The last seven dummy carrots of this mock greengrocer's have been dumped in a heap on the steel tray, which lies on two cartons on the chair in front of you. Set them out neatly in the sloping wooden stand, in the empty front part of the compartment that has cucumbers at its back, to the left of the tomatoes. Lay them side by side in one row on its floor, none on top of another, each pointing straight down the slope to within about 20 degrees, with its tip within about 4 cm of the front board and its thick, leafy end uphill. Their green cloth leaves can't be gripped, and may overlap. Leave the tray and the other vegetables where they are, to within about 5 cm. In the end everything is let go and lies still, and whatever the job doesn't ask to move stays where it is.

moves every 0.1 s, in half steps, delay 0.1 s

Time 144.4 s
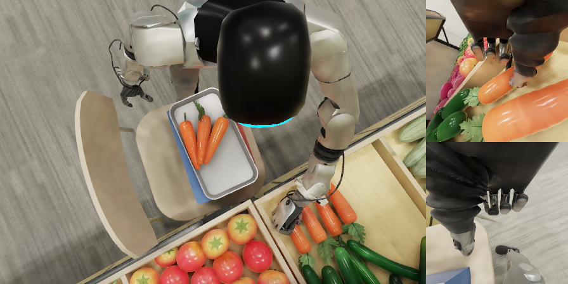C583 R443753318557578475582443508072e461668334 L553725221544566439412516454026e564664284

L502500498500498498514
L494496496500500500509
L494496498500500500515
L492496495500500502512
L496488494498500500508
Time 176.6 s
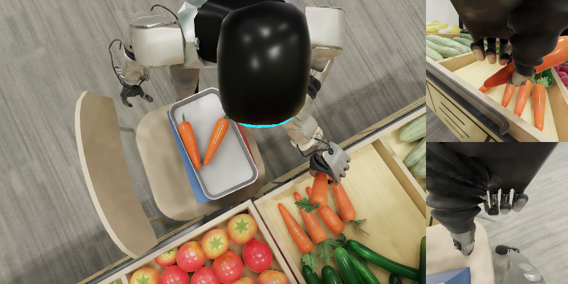C583 R443753318557578475582443508072e461668334 L570705253488589456591493460017e560677318

L574512505514444553490
L578520508514448555490
L586518504512450553490
L592528503510456555490
L592536503506460559490
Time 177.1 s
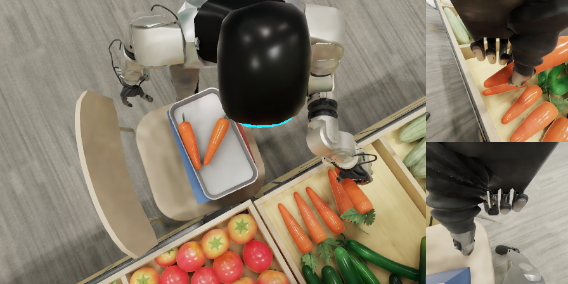C583 R443753318557578475582443508072e461668334 L585707251469584456594533498017e562675306

L576546502502472550490
L566548501499482536490
L538544503501494518490
L520536505500500506490
L506528506
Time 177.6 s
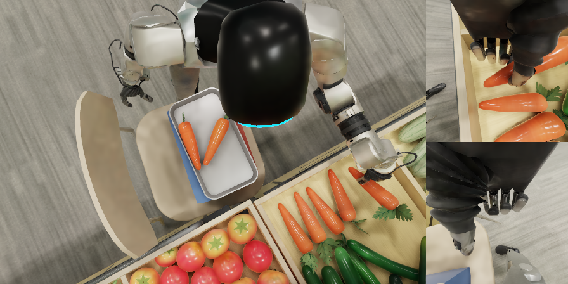C583 R443753318557578475582443508072e461668334 L598716251454574451579559515017e568671298

L504526504
L506520506
L506516504
L506506502
L506502502
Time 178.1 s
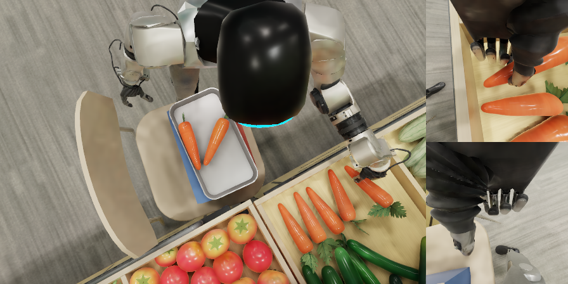C583 R443753318557578475582443508072e461668334 L598722252454573451579560515017e566672298

L506496500
L506496500
L506496500
L506496500
L504496500
L504496498
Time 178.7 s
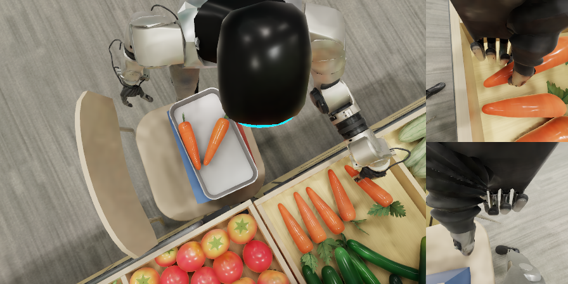C583 R443753318557578475582443508072e461668334 L598722252454574451579559515017e566672299

L502496498
hold
hold
hold
hold
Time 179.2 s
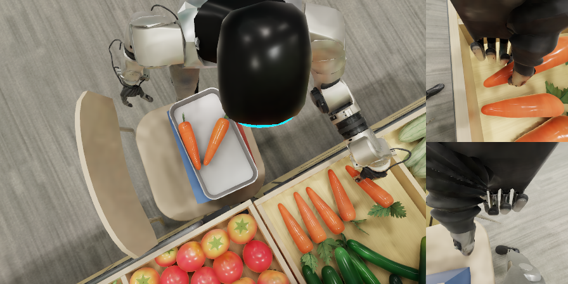C583 R443753318557578475582443508072e461668334 L599722252454574451580559514017e566672298

L498508500510500495490
L494514498521500487490
L494522500529500482490
L494526504534500480490
L496522506525502486490
L495520508523502488490
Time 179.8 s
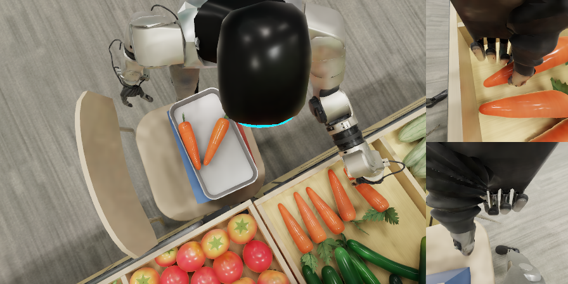C583 R443753318557578475582443508072e461668334 L597724250461583461584550522017e565669292

L494520504523502486490
L492516499519502489490
L488516501517502491490
L484516501515502493490
L482514499512502497490
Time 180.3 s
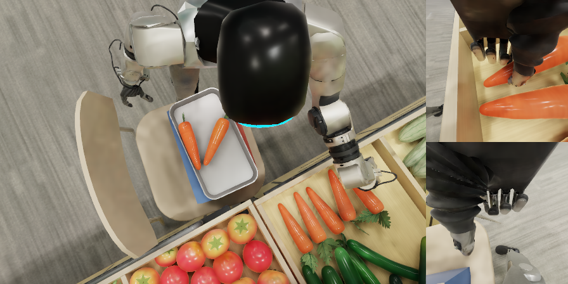C583 R443753318557578475582443508072e461668334 L597726250468591472588539527017e563666285

L474516496508504501490
L468516494504504504490
L463514491502504506490
L459514489501504508490
L459516489499506510490
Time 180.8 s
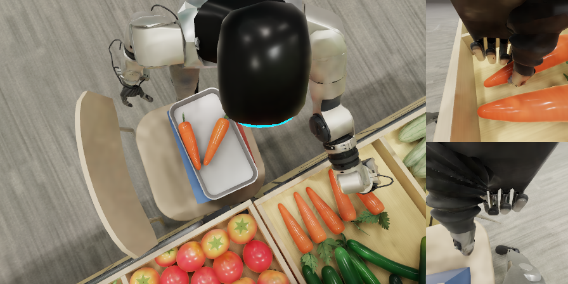C583 R443753318557578475582443508072e461668334 L597726250475594476590532529017e562662281

L461518489499506510490
L469516492499504508490
L472514496501502508490
L472512496499504510490
L472512496499504510490
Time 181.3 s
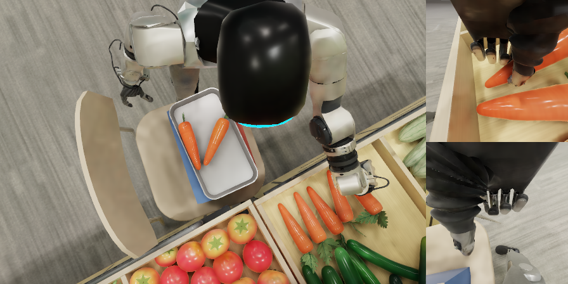C583 R443753318557578475582443508072e461668334 L596727248474594476590532529016e562661280

L472510496499504510490
L472512498501504508490
L472510496501504508490
L472512498501504508490
L472512498501504508490
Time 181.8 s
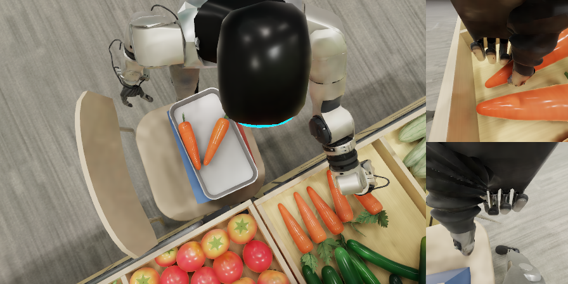C583 R443753318557578475582443508072e461668334 L596727248473593475590533529016e562662280

L472510496501504508490
L472512498501504508490
L480508499502502506490
L486502497500502504490
L494500500500500502490
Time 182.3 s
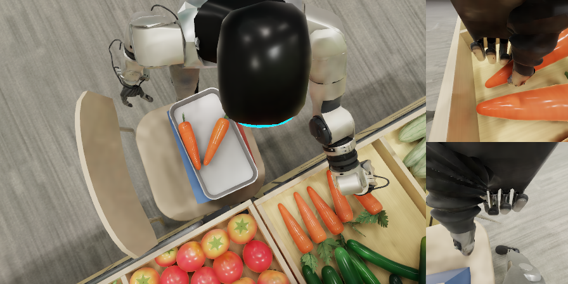C583 R443753318557578475582443508072e461668334 L596727248473593475590533529016e562662280

L500494498
L498496498500500500490
L492496495500504498490
L485498491500506496490
L477498488500508498490
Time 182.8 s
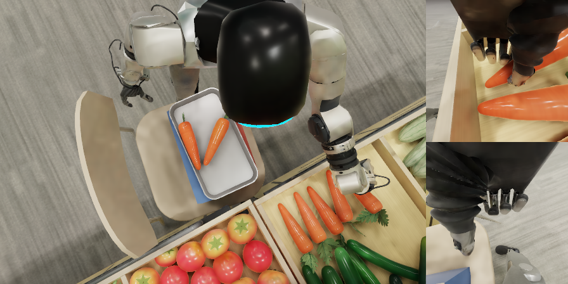C583 R443753318557578475582443508072e461668334 L595727249472593475589535529016e562663281

L475500488502508498490
L477498488500508498490
L475500490502508498490
L475500488500508500490
L475500490502506500490
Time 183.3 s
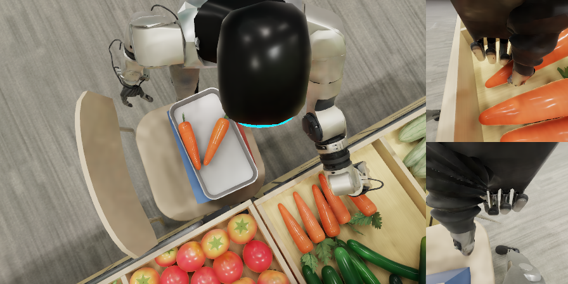C583 R443753318557578475582443508072e461668334 L592727247473593476591533527016e559664282

L479500490
L482502493
L486502495
L486502495
L486502495
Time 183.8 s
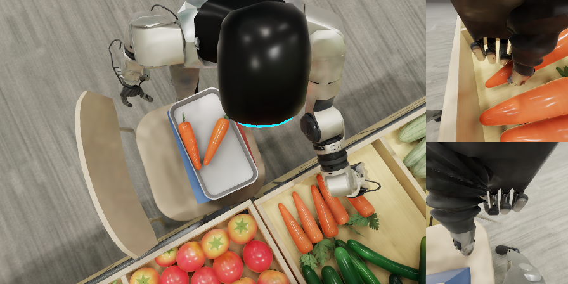C583 R443753318557578475582443508072e461668334 L590727247473593476591532526016e558664281

L488502495
L488502495
L490502497
L494502498
L496502498
